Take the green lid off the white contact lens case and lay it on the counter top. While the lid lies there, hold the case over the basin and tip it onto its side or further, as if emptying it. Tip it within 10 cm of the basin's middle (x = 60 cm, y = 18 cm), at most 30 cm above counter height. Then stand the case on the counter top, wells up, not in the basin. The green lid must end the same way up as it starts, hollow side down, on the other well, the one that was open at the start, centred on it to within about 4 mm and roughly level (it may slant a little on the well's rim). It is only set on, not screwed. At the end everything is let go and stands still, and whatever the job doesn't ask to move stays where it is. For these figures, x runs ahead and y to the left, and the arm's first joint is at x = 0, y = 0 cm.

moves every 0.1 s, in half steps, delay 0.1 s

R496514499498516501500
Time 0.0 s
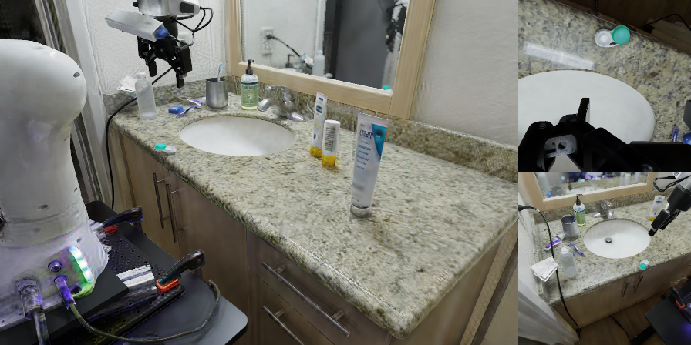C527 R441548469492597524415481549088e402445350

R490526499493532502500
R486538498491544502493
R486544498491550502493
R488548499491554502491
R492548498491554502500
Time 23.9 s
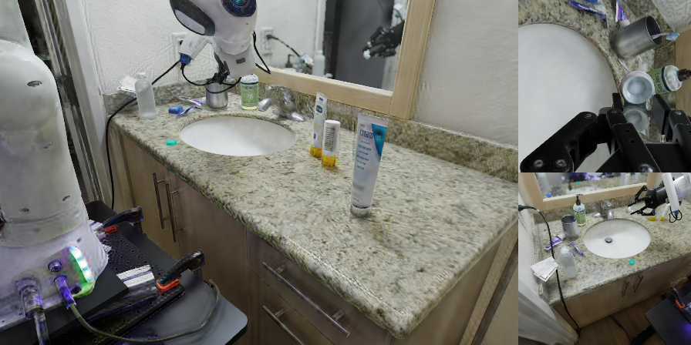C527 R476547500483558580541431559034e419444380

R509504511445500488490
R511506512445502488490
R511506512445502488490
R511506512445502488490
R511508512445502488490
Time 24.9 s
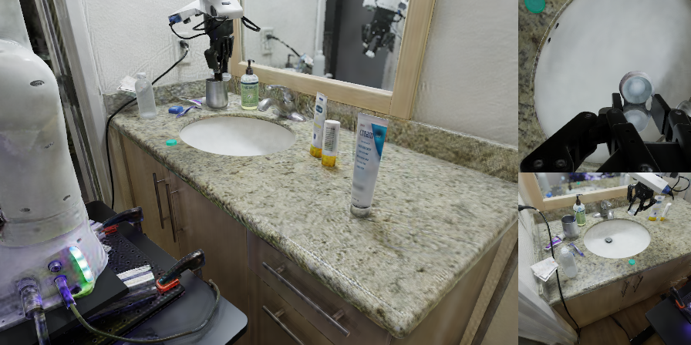C527 R474548496497596526534477591034e419444383

R465562461462498495490
R461564455460498495490
R472550467470498496490
R471554465480500498490
R468556458488500499490
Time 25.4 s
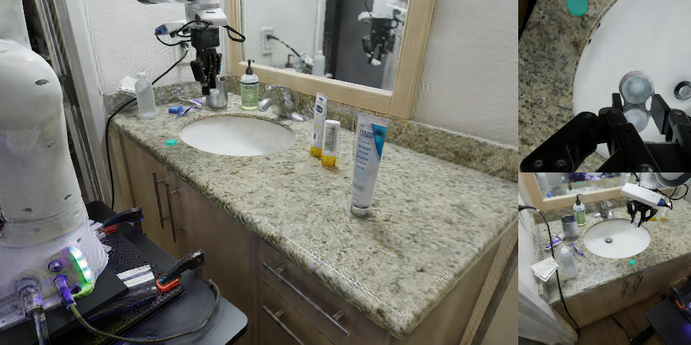C527 R465559489500600504534496594034e420445385

R462564445490498499490
R470550458495498496490
R466548457
R461546454
R453552447
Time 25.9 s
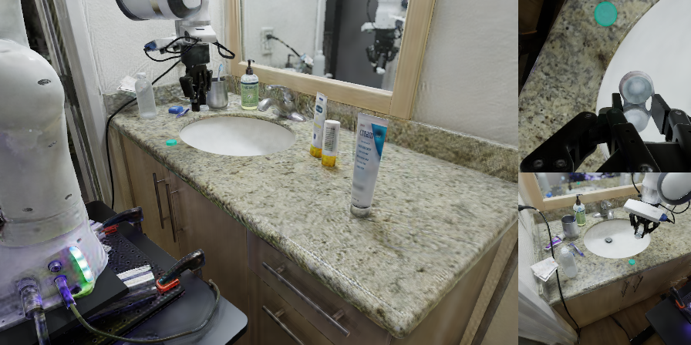C527 R458568481499600500534501594033e418444385

R462540458
R460542457
R458546459
R452552455
R460542464
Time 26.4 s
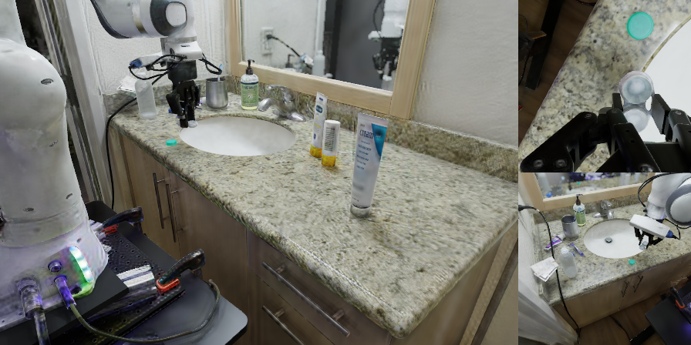C527 R450577473500600499534501594033e415444382

R470542475
R480538484
R484540489
R485538494
R488534499
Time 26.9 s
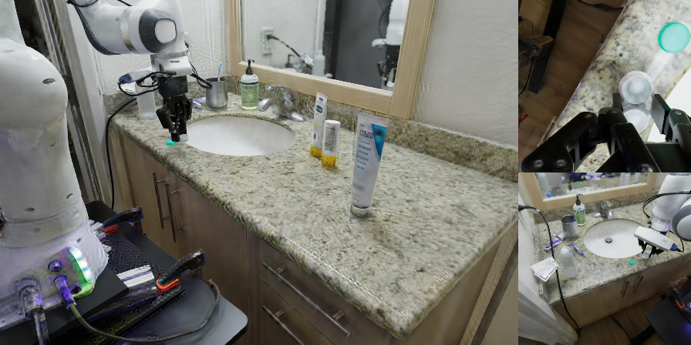C527 R446585467501600500535500594033e414444382

R490532505
R493532509
R495532511
R497534512
R497534512
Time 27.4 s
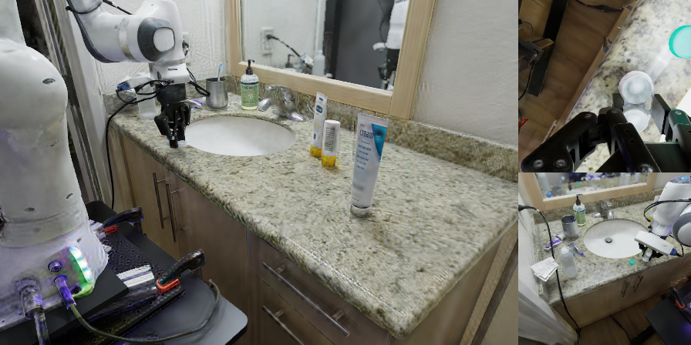C527 R445588466501600500536500593033e415444383

R497530510
R499524510
R501518511
R502514509
R504512509
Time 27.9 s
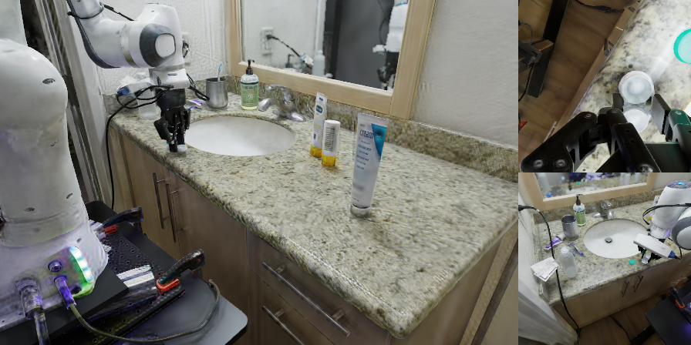C527 R444591466500600500535500593034e417444386

R504512509
R502512509
R502508509
R501504511
R502500509
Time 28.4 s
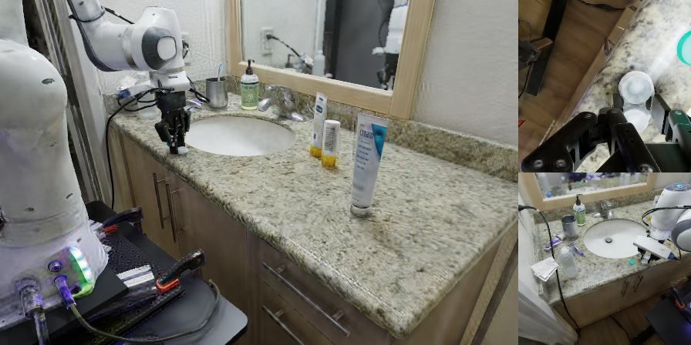C527 R444593466501600500534500594033e419445387

R500498506
hold
hold
hold
R501498496
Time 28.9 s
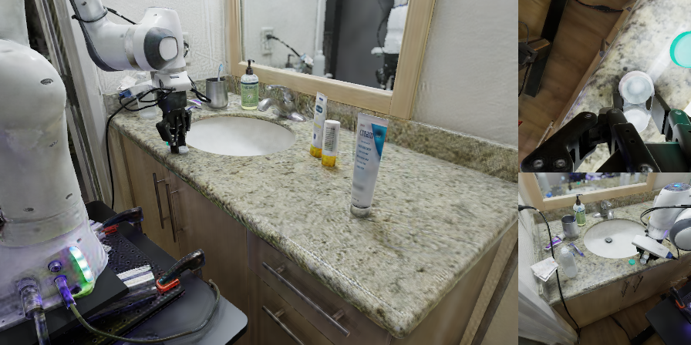C527 R444593467500600500534500594033e420445388

R501498496
R501498496
R501498496
R501498496
R501498496
R499498496
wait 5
R501498498500500500520
R500498500500500500520
R500498500500500500520
R500498500500500500513
hold
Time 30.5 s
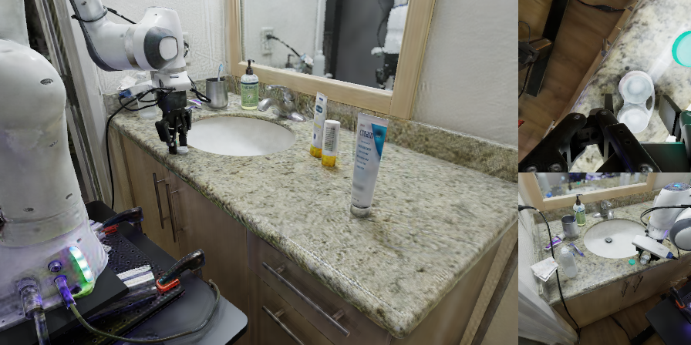C527 R444593467500600499534500594049e420445388

hold
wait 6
R500484500
R499468502
R491450518
R480440534
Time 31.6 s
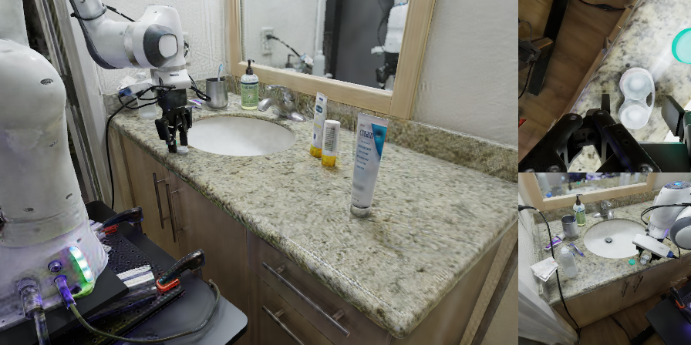C527 R445591467501600499535501594053e418445387

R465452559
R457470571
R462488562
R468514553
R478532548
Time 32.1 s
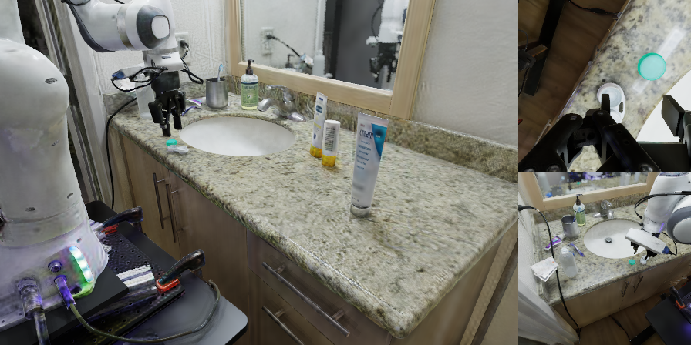C527 R439583475502600500533499594053e415444385

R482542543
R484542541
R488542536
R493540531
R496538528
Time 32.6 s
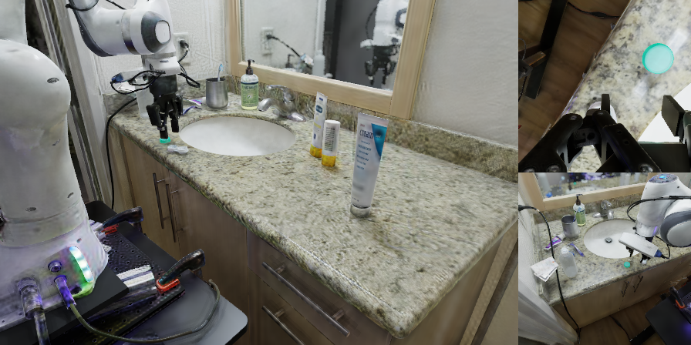C527 R437587479501600498534502594053e419446390

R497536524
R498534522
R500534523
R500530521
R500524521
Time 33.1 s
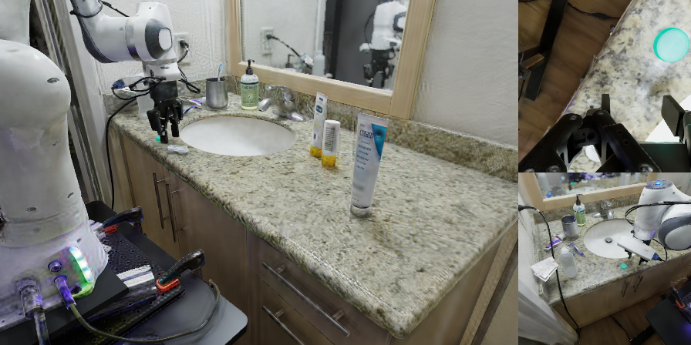C527 R436590479501600498534502594053e422447393

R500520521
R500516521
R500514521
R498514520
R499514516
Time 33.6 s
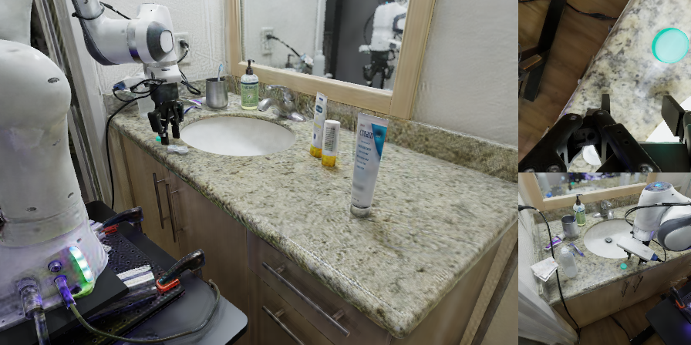C527 R436591480501600498534501594053e423448394

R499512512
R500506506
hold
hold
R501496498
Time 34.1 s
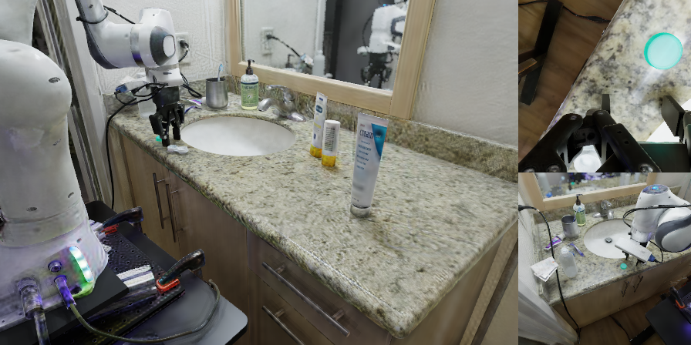C527 R436593482500600499534501594053e425449396

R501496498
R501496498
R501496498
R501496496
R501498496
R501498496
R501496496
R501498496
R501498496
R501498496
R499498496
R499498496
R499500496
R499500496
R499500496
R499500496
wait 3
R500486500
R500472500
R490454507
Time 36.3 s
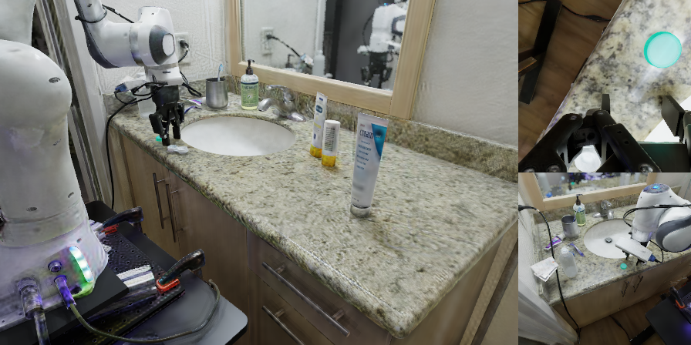C527 R436592482501600500534500594053e424448396

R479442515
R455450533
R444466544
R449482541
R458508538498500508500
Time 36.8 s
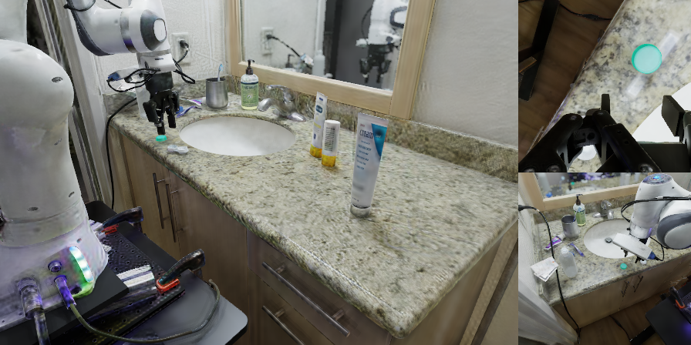C527 R432585485503600500533498594053e420446392

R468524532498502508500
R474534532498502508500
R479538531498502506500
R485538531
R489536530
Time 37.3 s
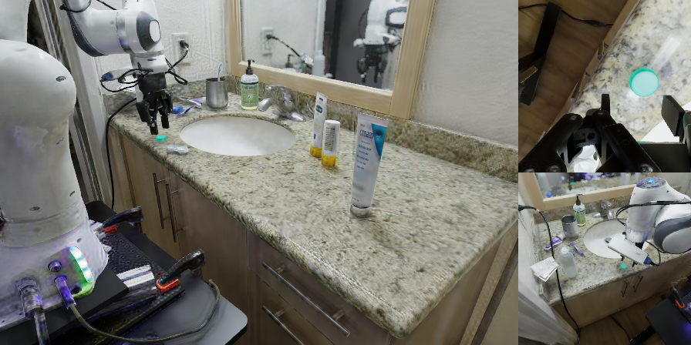C527 R427586487502600499533500594053e420447395

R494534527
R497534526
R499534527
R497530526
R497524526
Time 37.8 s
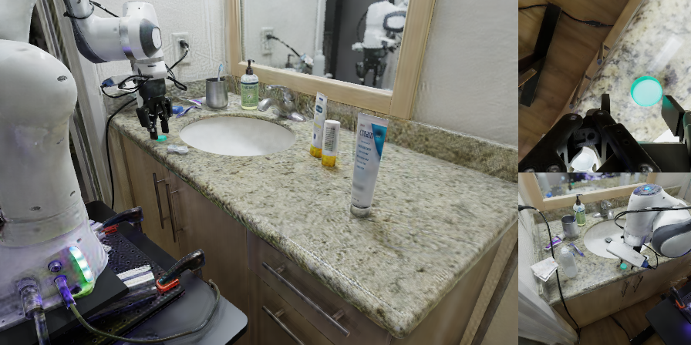C527 R427590487502600499534500594053e422449398

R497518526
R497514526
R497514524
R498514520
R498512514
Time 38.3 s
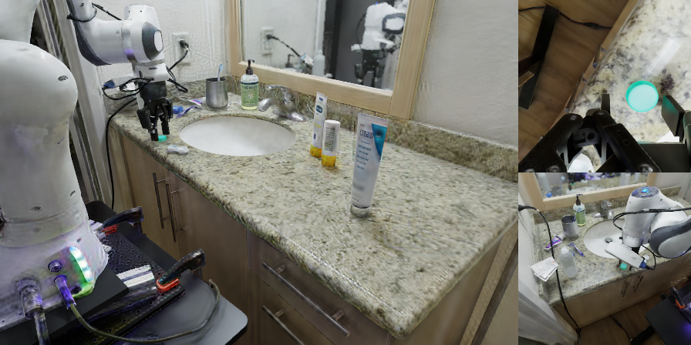C527 R426592489502600500534500594053e423450399

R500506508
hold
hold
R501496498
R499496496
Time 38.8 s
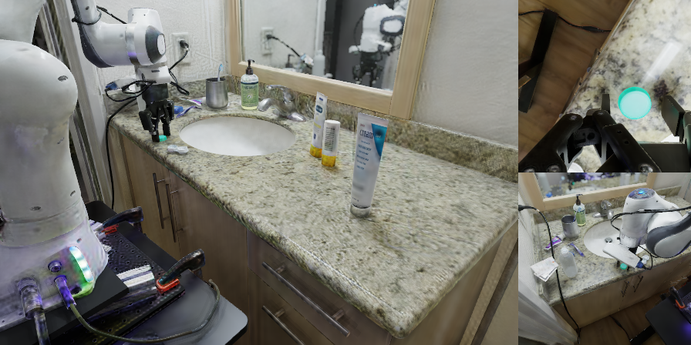C527 R426594491500600500534500594053e425451402

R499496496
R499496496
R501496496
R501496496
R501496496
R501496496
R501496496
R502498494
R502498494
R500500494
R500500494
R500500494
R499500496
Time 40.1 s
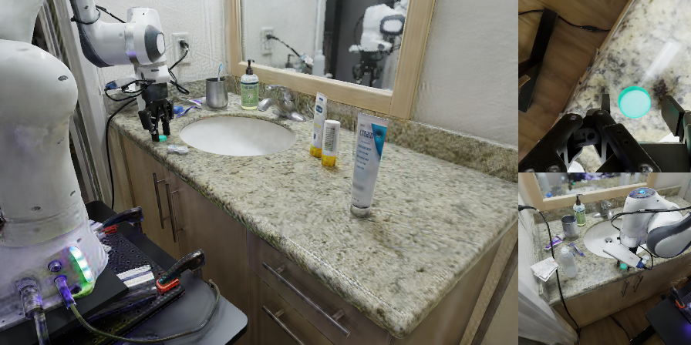C527 R426593491500600500534500594053e425451402

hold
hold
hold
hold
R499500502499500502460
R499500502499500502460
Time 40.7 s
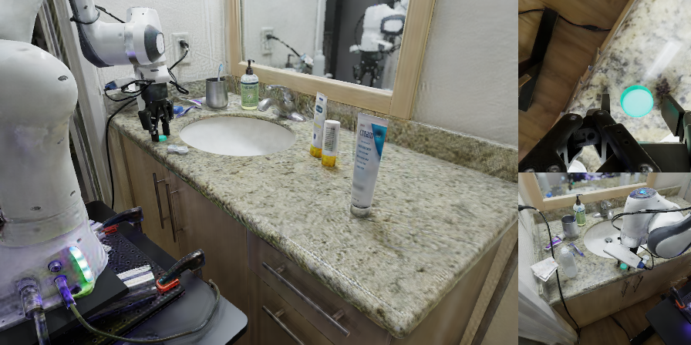C527 R426593490501600500534500594052e425451401

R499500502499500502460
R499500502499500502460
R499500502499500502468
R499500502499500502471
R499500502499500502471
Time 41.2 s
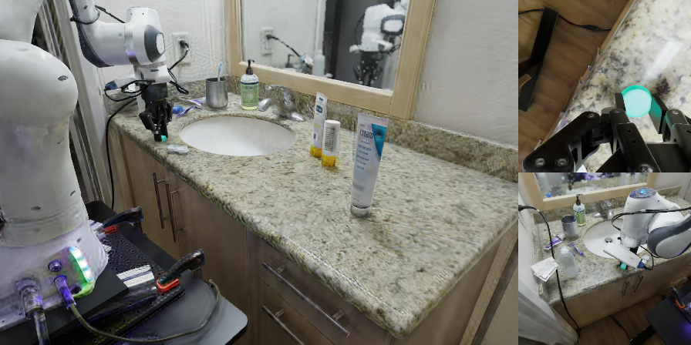C527 R426593490501600500534500594029e425451401

R499500502499500502471
hold
hold
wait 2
R499484502
R499470502
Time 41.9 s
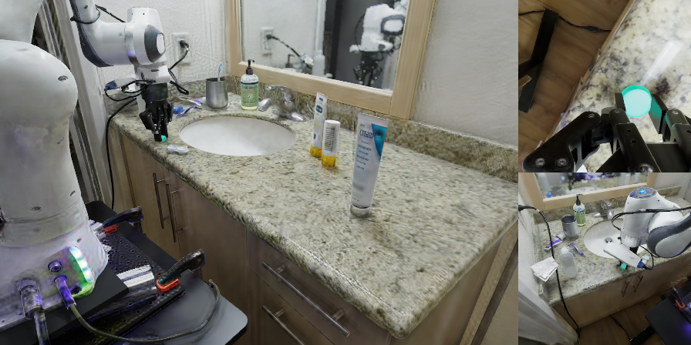C527 R426593490500600500534500594029e425450401

R509450490498498499490
R521436479496498499490
R539446457494500498490
R552462440492500500490
R561480426492500500490
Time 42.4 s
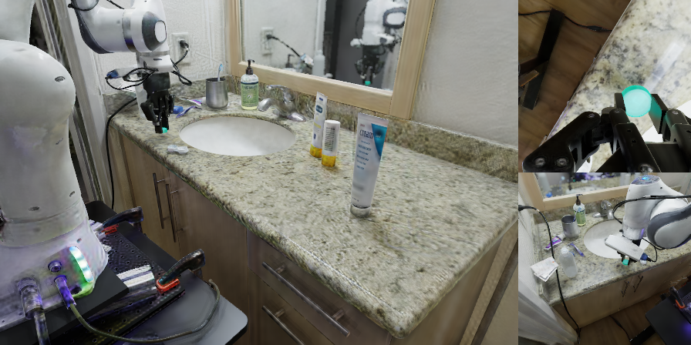C527 R428586489498600498534502594029e422448397

R565494417489500501490
R568500413489500501490
R563500418490500499490
R547498438494500500490
R536498446
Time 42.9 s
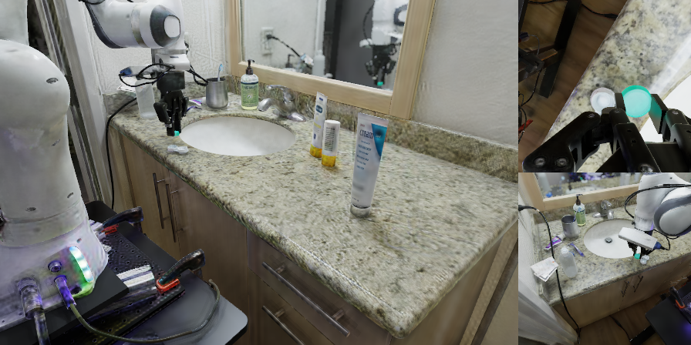C527 R441584476496600491534510594029e421446391

R530498452
R530500454499498498490
R527500458
R520500466
R516506473
